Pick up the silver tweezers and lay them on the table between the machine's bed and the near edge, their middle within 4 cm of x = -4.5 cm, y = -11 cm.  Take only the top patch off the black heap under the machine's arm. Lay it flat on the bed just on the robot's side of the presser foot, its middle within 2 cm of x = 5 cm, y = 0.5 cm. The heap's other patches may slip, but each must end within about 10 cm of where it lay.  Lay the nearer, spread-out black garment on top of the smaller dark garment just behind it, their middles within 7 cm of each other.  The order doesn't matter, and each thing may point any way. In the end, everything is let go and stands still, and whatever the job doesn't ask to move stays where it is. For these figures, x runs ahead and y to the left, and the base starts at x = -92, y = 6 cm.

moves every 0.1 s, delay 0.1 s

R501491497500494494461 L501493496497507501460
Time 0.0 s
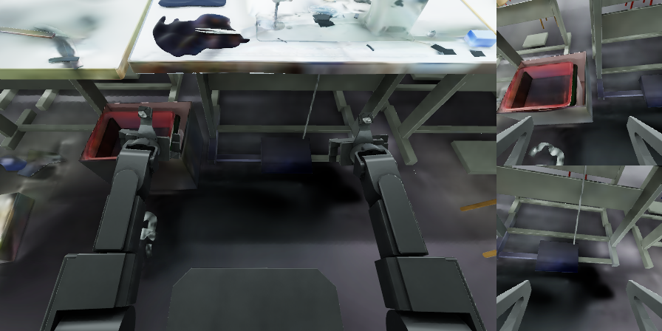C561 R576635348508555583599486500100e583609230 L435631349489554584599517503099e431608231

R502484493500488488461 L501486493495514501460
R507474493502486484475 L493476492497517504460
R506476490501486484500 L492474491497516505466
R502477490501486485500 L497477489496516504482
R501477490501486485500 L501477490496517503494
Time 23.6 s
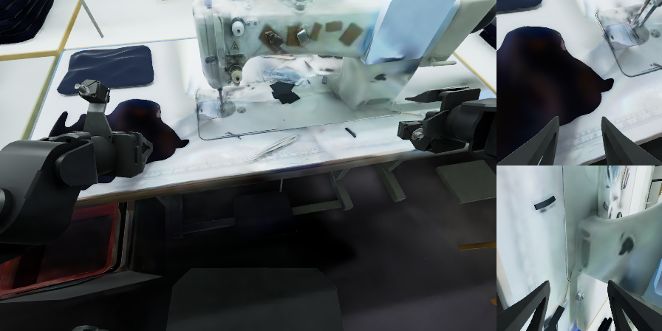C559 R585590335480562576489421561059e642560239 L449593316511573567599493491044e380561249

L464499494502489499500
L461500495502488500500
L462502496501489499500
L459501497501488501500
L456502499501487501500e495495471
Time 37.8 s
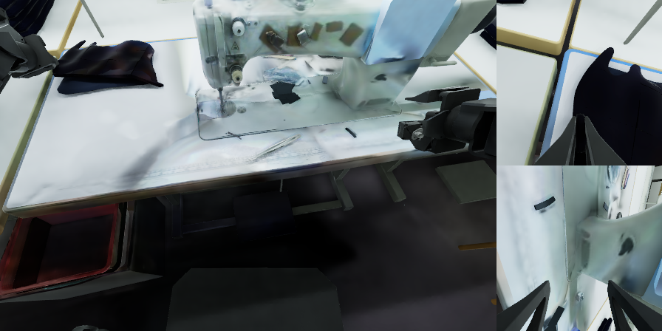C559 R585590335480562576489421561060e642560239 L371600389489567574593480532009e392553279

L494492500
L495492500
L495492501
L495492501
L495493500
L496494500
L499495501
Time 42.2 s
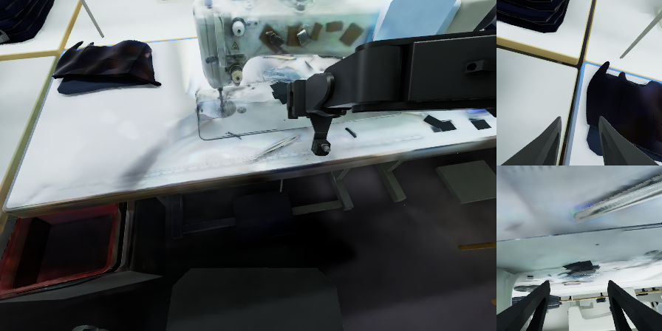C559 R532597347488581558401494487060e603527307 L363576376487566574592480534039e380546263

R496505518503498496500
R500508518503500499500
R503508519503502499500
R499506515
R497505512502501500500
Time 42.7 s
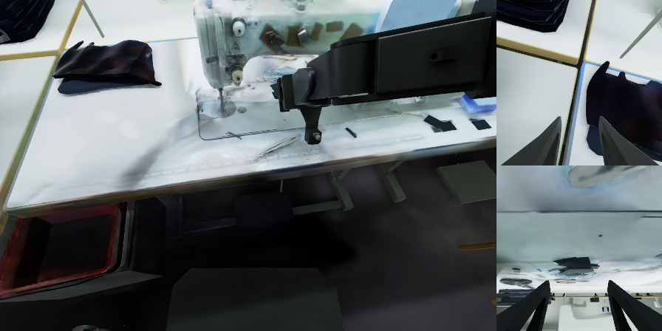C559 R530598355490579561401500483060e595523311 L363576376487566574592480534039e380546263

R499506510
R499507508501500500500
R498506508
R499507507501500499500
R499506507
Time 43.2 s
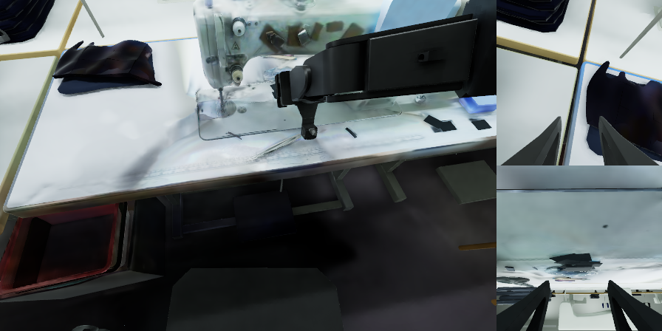C559 R529599360489577563401500484060e593523312 L363576376487566574592480534039e380546263

R499506503
R499504502
R499504500
R499504500
R499504500
R499504500
R499503500
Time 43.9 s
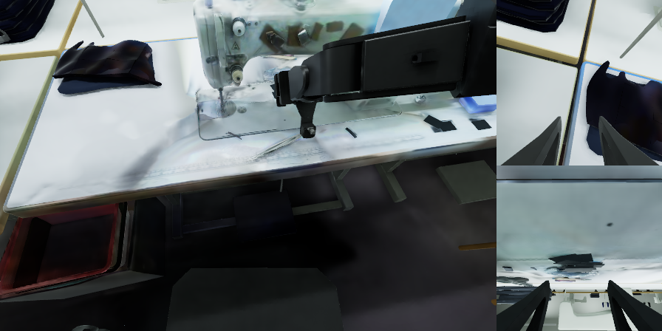C559 R529600361490577564401500484060e592524312 L363576376487566574592480534039e380546263

hold
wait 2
R499503506503500500500
R497504512504500500500
R498507511503501500500
R500504511
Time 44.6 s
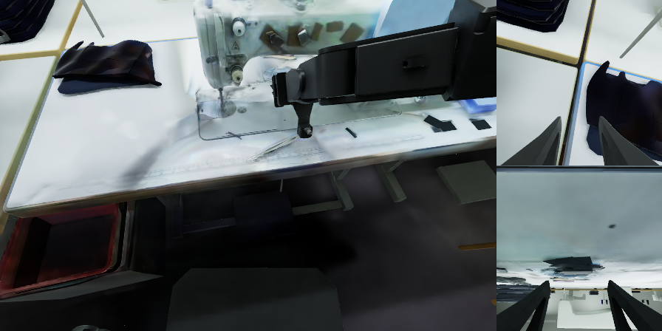C559 R528602363490574566401501483060e591525312 L363576376487566574592480534039e380546263

R500504509
R500502509501500500500
R500502507
R501504506
R500505506
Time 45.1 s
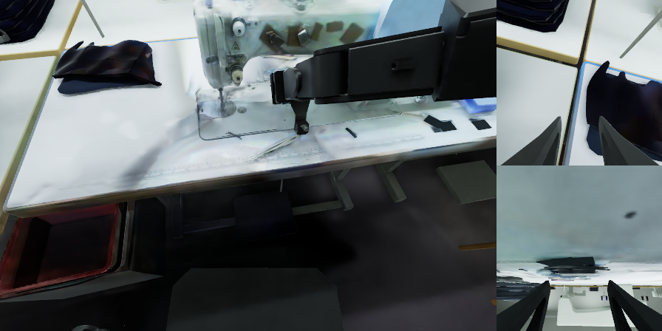C559 R527603368489573568401501483060e589527313 L363576376487566574592480534039e380546263

R500503505
R501502503
R501500501
hold
hold
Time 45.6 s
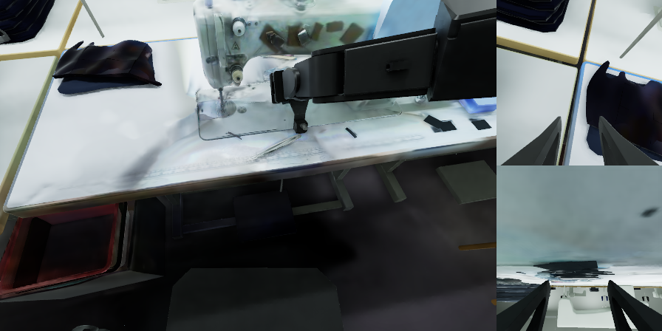C559 R527604369489573568401501483060e588527313 L363576376487566574592480534039e380546263

hold
R499502502
R499503505
R500502505
R502501503
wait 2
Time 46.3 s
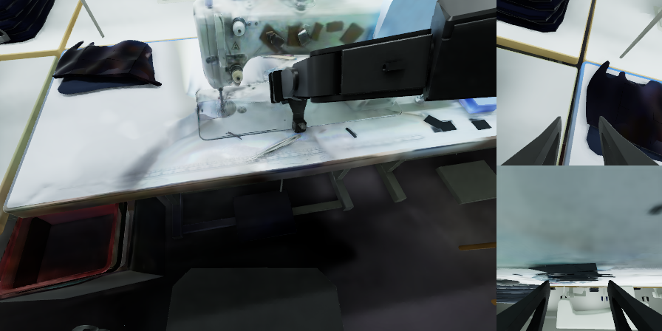C559 R527605370489573568401501483060e587528314 L363576376487566574592480534039e380546263

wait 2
R501500501501501500495
R501500500501500500495
R500500499500500500495
R500498500500500500495
R499498500500500500495
R500498501501500500495
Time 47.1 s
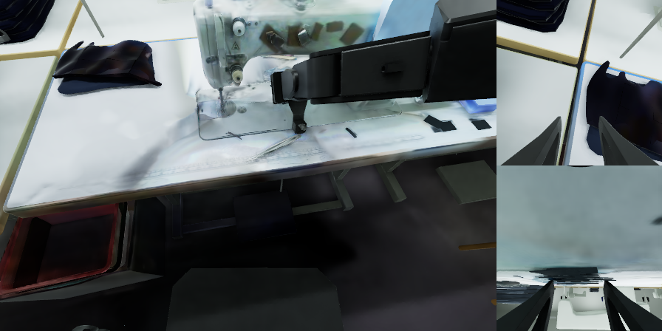C559 R527606370490573568401501483051e587528314 L363576376487566574592480534039e380546263

R499499500501500500495
R499499499500500500495
R499499499500500500495
R499499500500500500495
R499500499500500500495
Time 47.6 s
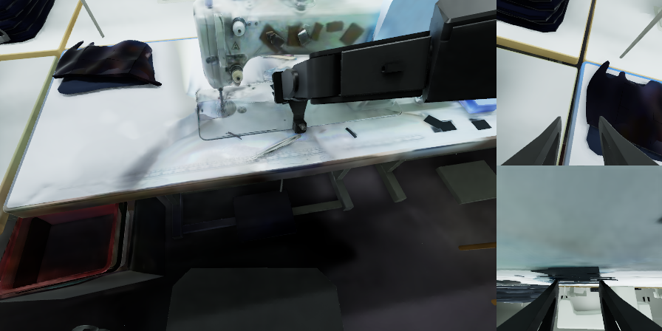C559 R527605370490572568401502484040e587528314 L363576376487566574592480534039e380546263

R499500500500500500495
R499500499500499500495
R499499500500500500495
R500500499500500500508
R499497499
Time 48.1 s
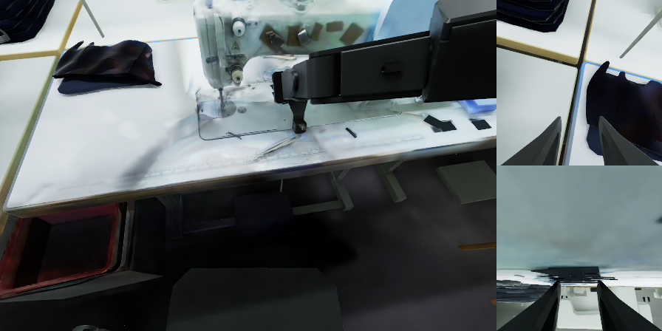C559 R527605370490572568401502484038e587528314 L363576376487566574592480534039e380546263

R500494499
R500493498
R501492497
R502493498
R502495500
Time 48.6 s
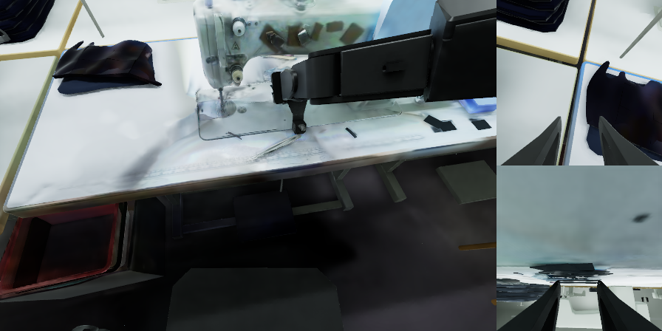C559 R526604369490573568402502483038e587527314 L363576376487566574592480534039e380546263

R503497501
R503497502
R503497502
R503497502
R503497502
R503498501
R503499500
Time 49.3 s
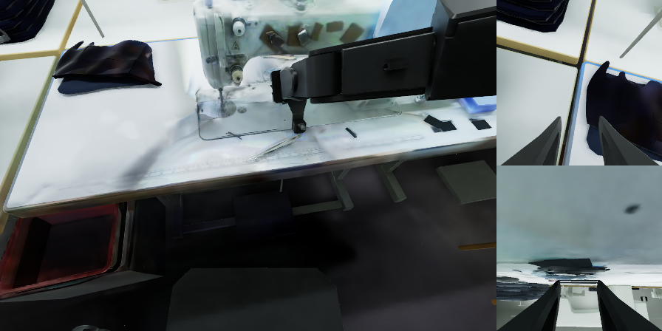C559 R526604369489572568402502483038e587527314 L363576376487566574592480534039e380546263

hold
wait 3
R501502499
R501505498
R500507499
R499508501
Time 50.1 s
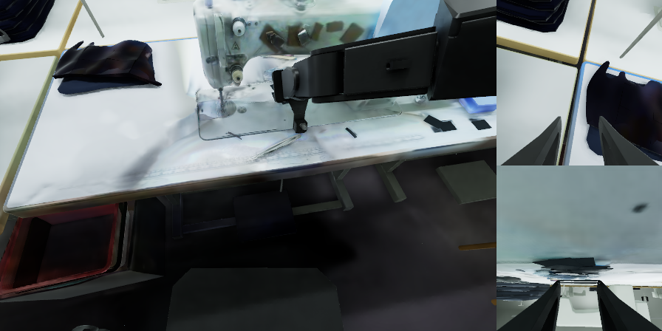C559 R527603369490572568401502483038e588527313 L363576376487566574592480534039e380546263

R500506503499500500517
R501506502499501499517
R503505503500501499511
R501505502
R502505502
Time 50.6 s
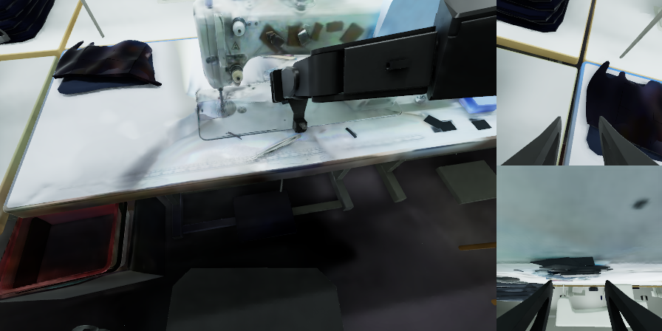C559 R527603369489572568402501483054e588527313 L363576376487566574592480534039e380546263

R502505502
R501504501
R500503500
R499502499
hold
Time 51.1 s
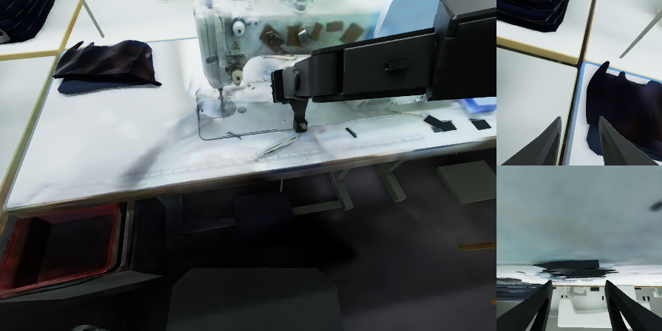C559 R528604370490572568401501484054e588527313 L363576376487566574592480534039e380546263

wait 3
R498501502
R498503503
R500502503
R501502501
hold
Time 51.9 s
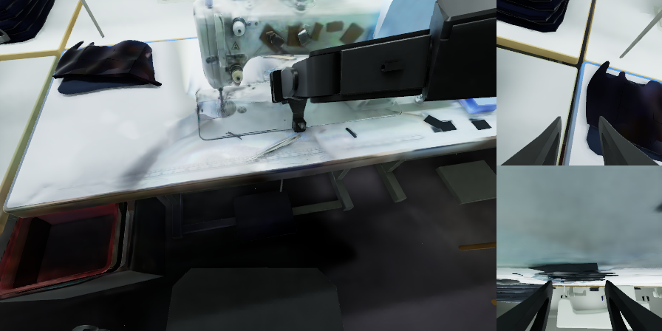C559 R527605371490572568401501484054e587528314 L363576376487566574592480534039e380546263

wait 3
R500500500500500500495
R500500500500500500495
R500500500500500500495
R500500500500500500495
R500500500500500500495
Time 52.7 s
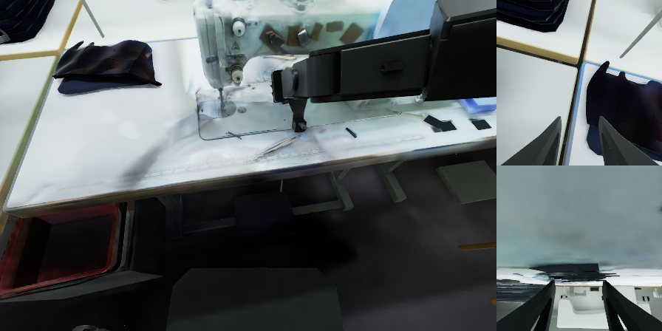C559 R527605371490572568401501484047e587528314 L363576376487566574592480534039e380546263

R500500500500500500495
R500500500500500500495
R500500500500500500495
R500500500500500500495
R500500500500500500495
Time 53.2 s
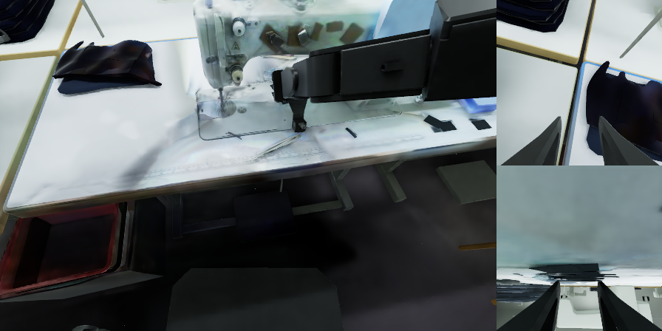C559 R527605371490572568401501484038e587528314 L363576376487566574592480534039e380546263

R500500500500500500495
R500500500500500500495
R500500500500500500508
hold
hold
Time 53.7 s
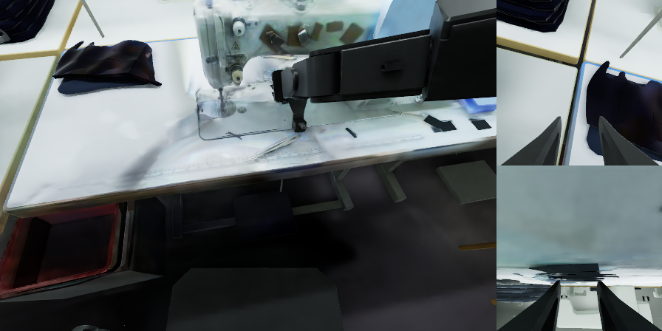C559 R527605371490572568401501484037e587528314 L363576376487566574592480534039e380546263

hold
R501497498
R501495496
R500491493
R499489491
R498491492
R501493497
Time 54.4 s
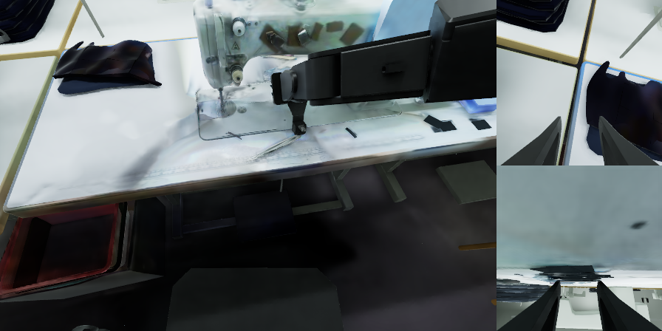C559 R527605368490573568401502483037e587528314 L363576376487566574592480534039e380546263

R503493500
R503493500
R503493500
R502493500
R501494500
R500497500
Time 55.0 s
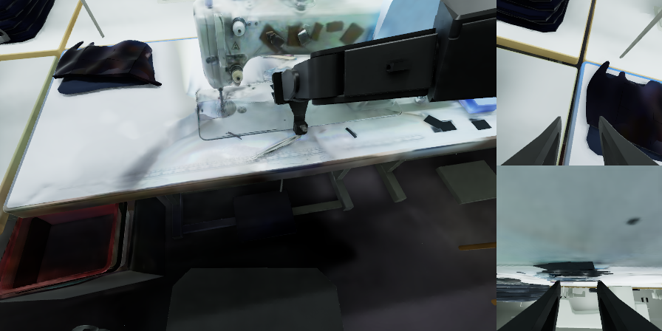C559 R527604368490573568401502483037e588527313 L363576376487566574592480534039e380546263

hold
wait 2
R500499485499500500500
R500498470498500501500
R496500471497498502500
R488501471497497501500
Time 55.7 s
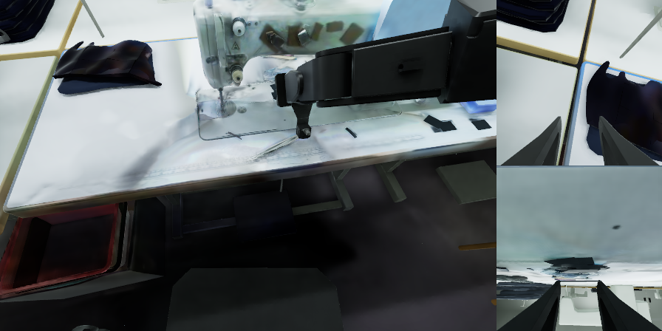C559 R528601362490573567401501484037e591527313 L363576376487566574592480534039e380546263

R484503468496497500500
R480504469496496501500
R473504473497495501500
R464504475497493501500
R461504476497493501500
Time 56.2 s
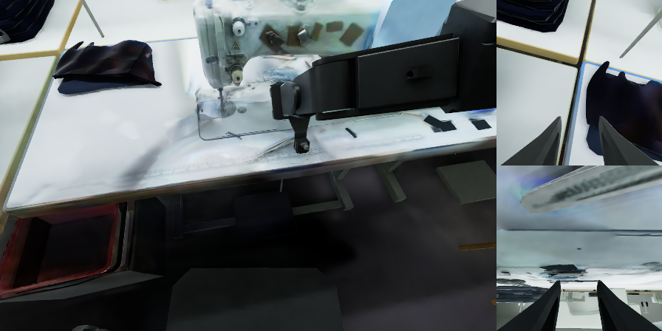C559 R523601351489576564402501482037e590529313 L363576376487566574592480534039e380546263

R461504480497494500500
R460505483497495500500
R461505486498495500500
R461506492499497500500
R466507497500499499500e464501505
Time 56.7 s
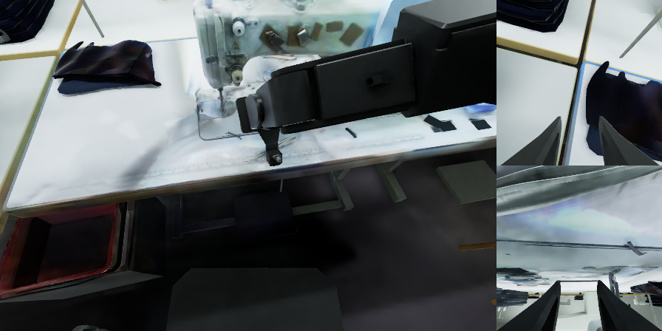C559 R507601343483578561404500473037e578531316 L363576376487566574592480534039e380546263

R466506498500498500500e466499504
R478503502
R486505505
R486507505
R483508502500499499500
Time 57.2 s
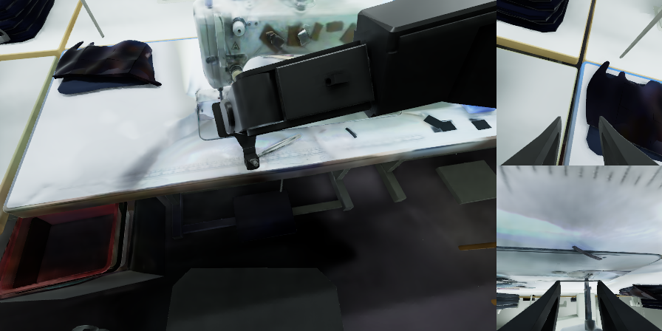C559 R495603342481578560404499471037e566532317 L363576376487566574592480534039e380546263

R486507502
R491507504
R492506503e487497501
R493507502e488497500
R494508504
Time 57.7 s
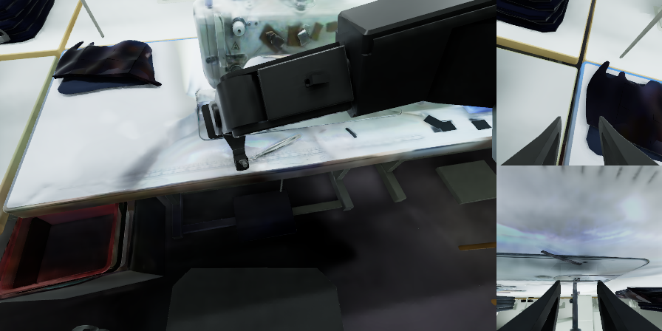C559 R490605341481579558405499470037e561532317 L363576376487566574592480534039e380546263

R495506508
R495507506
R496506504
R496504502
R497503502
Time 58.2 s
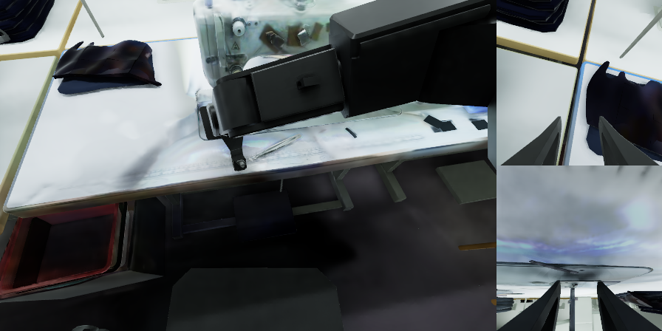C559 R489607343481579558404499470037e559532317 L363576376487566574592480534039e380546263

R497503501
R497503501
R497503501
R498502501
hold
hold
